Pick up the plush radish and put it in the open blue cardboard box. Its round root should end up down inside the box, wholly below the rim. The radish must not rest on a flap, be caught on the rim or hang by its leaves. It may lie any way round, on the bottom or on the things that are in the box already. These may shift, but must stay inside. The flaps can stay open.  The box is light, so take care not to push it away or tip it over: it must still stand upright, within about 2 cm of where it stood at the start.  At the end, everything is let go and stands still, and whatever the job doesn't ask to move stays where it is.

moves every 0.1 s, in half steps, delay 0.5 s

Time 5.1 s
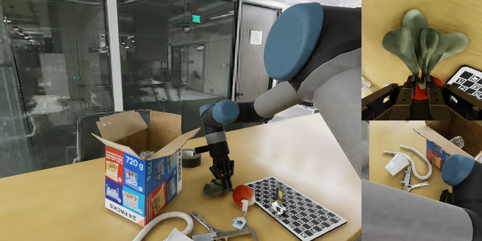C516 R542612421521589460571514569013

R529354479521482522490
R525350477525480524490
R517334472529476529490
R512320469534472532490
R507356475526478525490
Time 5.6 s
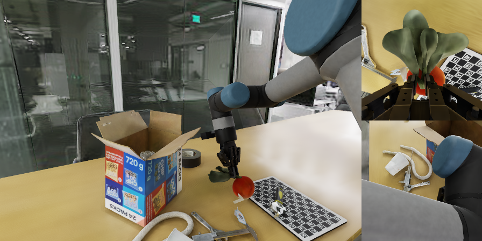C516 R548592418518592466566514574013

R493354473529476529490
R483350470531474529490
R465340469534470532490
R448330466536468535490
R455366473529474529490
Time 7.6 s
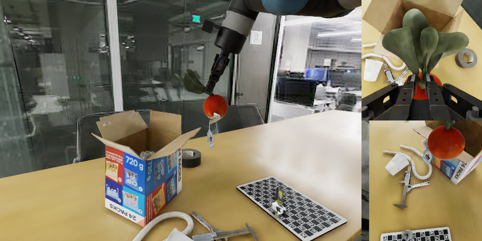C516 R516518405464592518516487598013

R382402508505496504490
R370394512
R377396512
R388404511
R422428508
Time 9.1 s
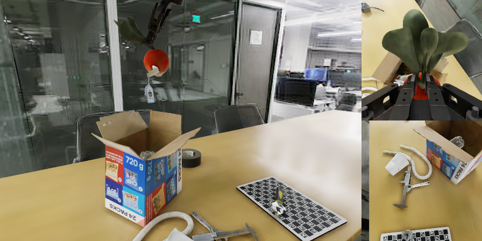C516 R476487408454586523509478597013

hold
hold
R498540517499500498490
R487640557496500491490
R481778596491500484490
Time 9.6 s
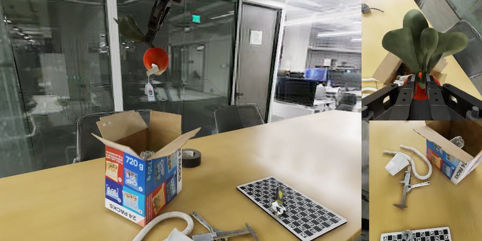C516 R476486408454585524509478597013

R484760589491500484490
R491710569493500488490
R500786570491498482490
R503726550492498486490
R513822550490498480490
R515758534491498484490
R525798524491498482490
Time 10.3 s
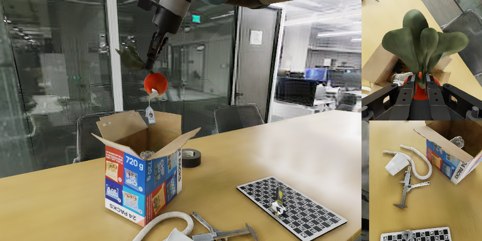C516 R474512418458588521508480598013

R524724512492498486490
R525700504493498488490
R520636500496498491490
R514588499496500495490
R510552500
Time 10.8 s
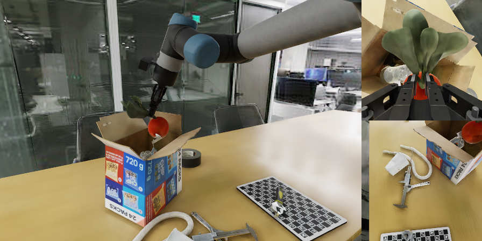C516 R474551425465592517505484599013

R507528500
R506516501
R504510499
R504508499
R503504500
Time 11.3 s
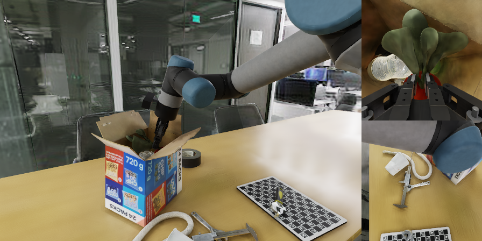C516 R477574426470594514504486599013

hold
hold
hold
hold
hold
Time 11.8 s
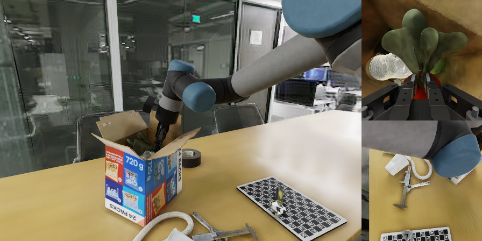C516 R477576426470594514504487599013

R500496500500500500519
R500496500500500500519
R502494499500500500519
R502492499500500500519
R502490499500500500514
R503486500
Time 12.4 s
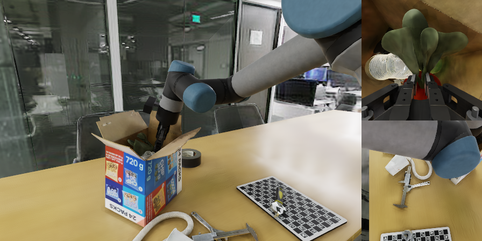C516 R478576426470594514504487599013

R509470498
R513456498
R522424493
R530398490
R536370488
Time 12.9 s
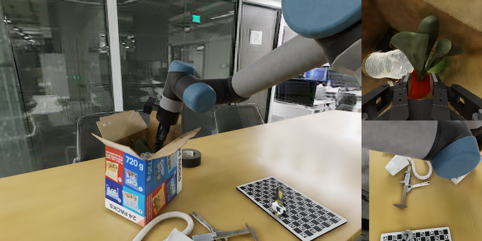C516 R478576425471595513504487599032

R539350486
R538336484503498500517
R535330484503498500517
R534326482503498500537
R532324479503500500537
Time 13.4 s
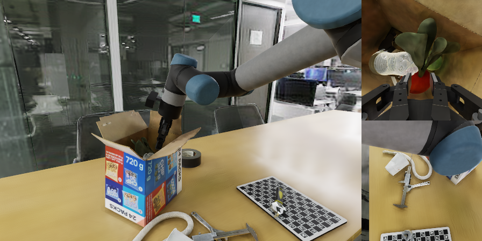C516 R481568424471595513504488599032

R524362485503500500540
R523362481501500502536
R523360478501500502526
R519388481501500502516
R513416488503500500507
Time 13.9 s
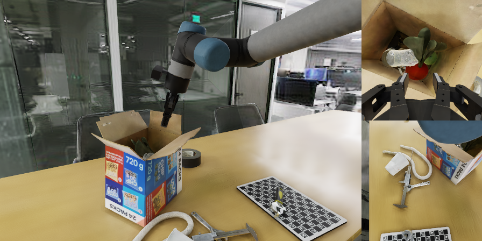C516 R486545422471595513503488599049

R508446491
R505468496
R503478498
R502484499
R502488499
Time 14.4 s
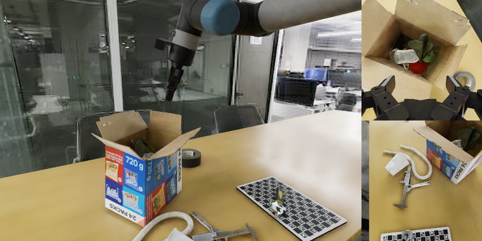C516 R489527419471595513504488599085

R500492500
hold
hold
hold
hold
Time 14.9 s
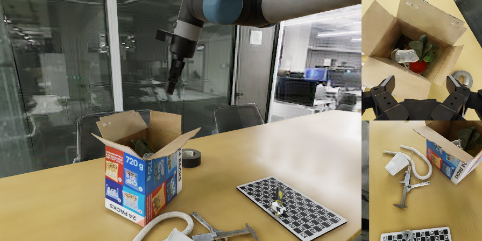C516 R490523419471595514504487599085

hold
hold
hold
hold
hold
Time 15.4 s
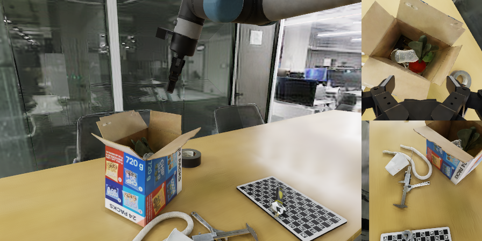C516 R490522419471595514504486599085

hold
hold
hold
hold
hold
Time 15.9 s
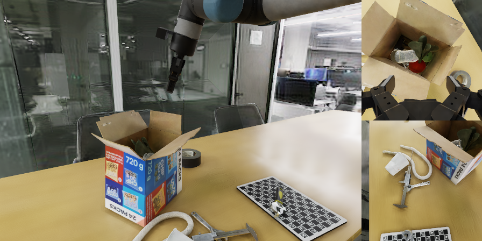C516 R490522419471594514504486599085

hold
hold
hold
hold
hold
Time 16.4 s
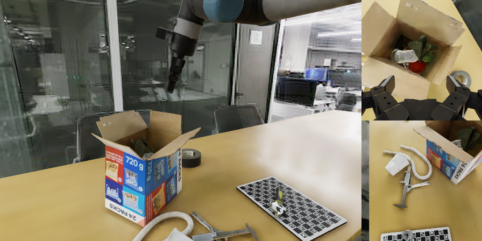C516 R490522419471595514504486599085

done
